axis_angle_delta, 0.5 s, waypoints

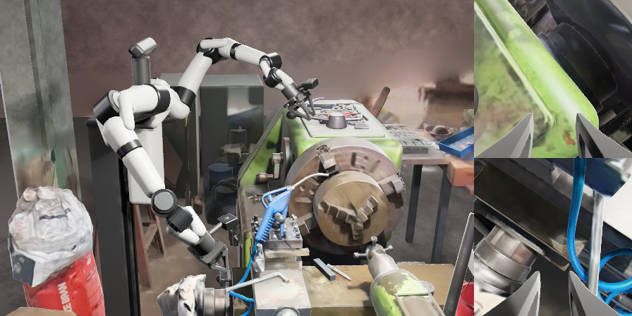R 321 -498 -158, 43 36 -83, 68 -73 4, 22. L 554 146 87, 65 -13 -75, -46 -85 -25, 32. Camera 494 -1751 610, -10 93 -34, 99 11 0

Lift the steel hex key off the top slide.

right position: 0.3 -4.6 0.0; rotation: 0.59 -0.40 -0.70 11.5; gripper: 2.3
left position: 0.0 0.0 0.0; gripper: 3.4
